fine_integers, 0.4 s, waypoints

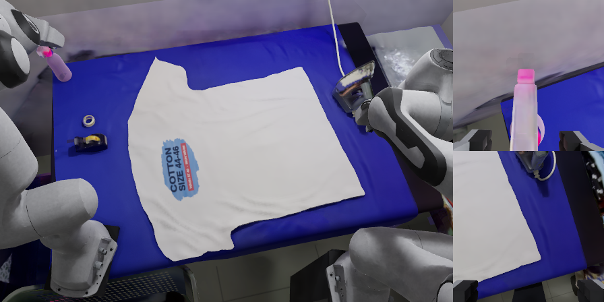R 329 -402 312, -1 0 -100, 2 -100 0, 78. L 603 674 176, 34 -6 -94, -4 -100 5, 54. Camera -179 -12 1154, 43 3 -90, 11 -99 2
32950,-40215,31222,-31405,-340,181,7800,60325,67419,17562,30415,-514,5368,5352

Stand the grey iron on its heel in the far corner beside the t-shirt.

32950,-40215,31221,-31405,-340,181,7800,56326,66464,23823,30446,-501,5287,5376
